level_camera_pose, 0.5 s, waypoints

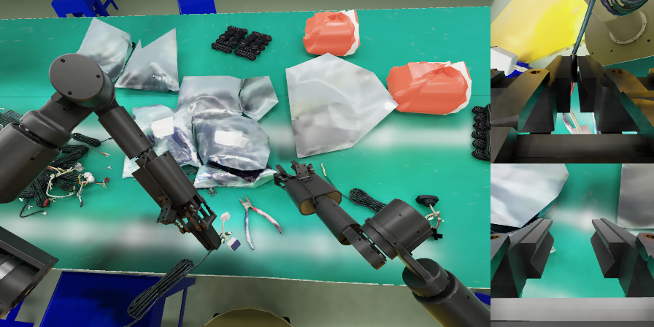R 98 575 318, -22 59 78, 96 1 27, 35. L -91 467 89, 50 65 -57, -78 62 3, 6. Camera 635, -4 86 50, 100 4 0
R525644330478559578596501527035 L477617272550565443422562503006

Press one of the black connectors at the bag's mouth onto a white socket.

R512645327471550582594500533035 L477617272550565443422562503000
